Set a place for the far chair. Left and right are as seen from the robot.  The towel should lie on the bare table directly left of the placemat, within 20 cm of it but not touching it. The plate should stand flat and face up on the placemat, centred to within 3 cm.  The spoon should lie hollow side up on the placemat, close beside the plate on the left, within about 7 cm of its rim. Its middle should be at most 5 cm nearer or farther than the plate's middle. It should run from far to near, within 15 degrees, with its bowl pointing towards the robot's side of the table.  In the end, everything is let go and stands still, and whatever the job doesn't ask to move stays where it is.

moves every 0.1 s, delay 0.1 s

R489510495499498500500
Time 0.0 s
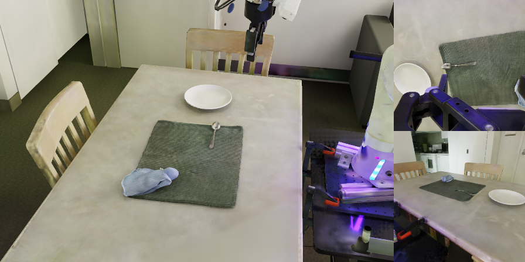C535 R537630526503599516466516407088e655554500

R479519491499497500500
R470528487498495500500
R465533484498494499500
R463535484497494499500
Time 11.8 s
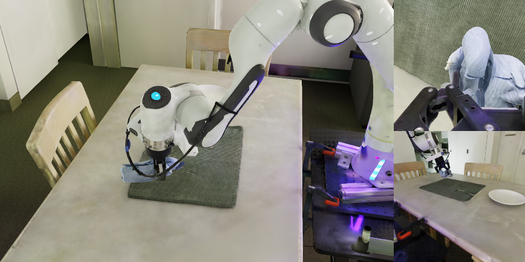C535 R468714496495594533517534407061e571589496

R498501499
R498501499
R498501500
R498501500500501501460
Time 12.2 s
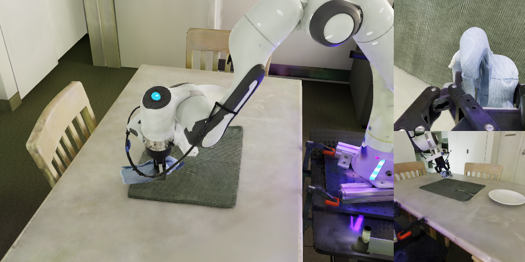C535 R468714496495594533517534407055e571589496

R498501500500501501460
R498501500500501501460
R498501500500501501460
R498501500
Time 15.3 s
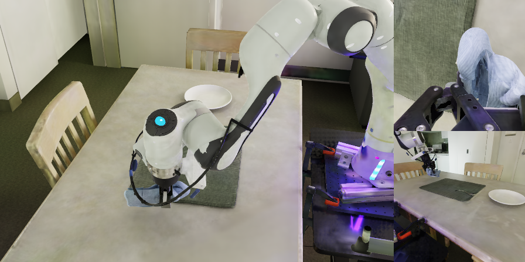C535 R477711465499594533499533406052e574589484

R518498460500509497490
R514499469500507497490
R513504468500507497490
R512509470501507497490
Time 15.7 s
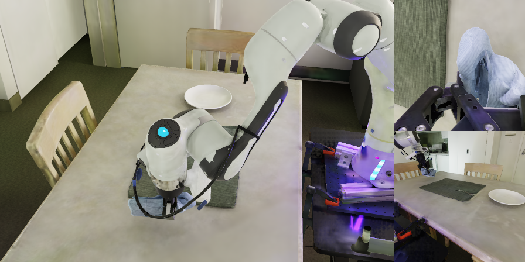C535 R481711454501594533492533406052e575590479

R512512471501507497490
R512512473501505498490
R509514481501504498490
R506514490500503497490
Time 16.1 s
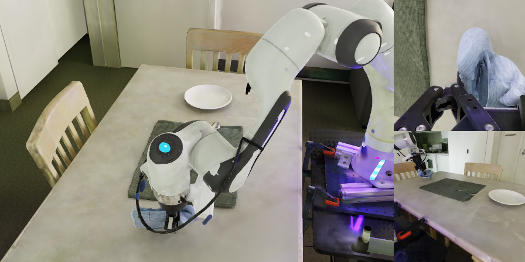C535 R484714446503594533488533406052e574594476

R504513496500502497490
R502512499500502497490
R502510499
R502509498
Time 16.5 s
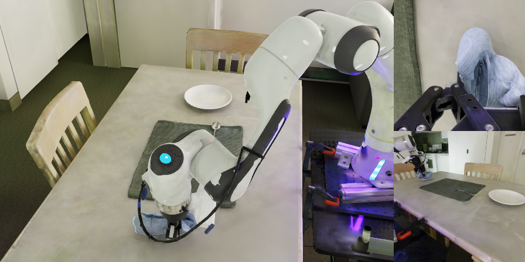C535 R485719444504594534487534407052e574596474

R502509498
R503510498
R503510498
R503509498
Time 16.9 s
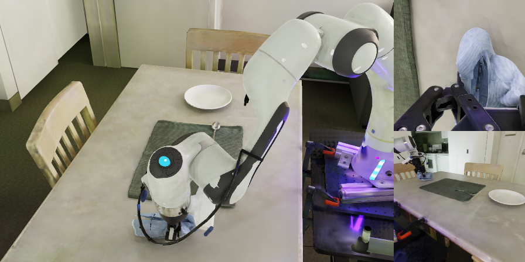C535 R484720444504594534486534407052e573598474

R503508498
R503507499
R503507499
R503506499
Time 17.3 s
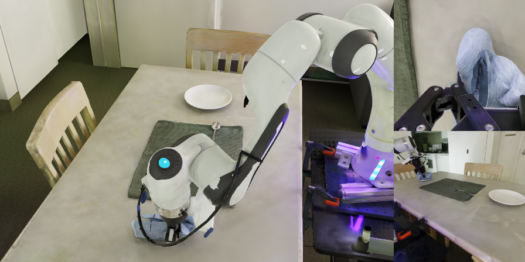C535 R484721444504594534486534407052e573598474

R503505500
R502504500
R502503500
R502503501
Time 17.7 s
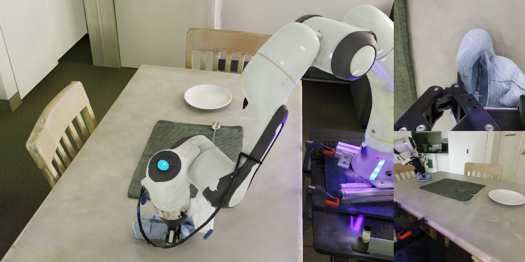C535 R485722443505594534486534407052e572599474

R501502501
R501502501
R501501501
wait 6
R501501501500499500536
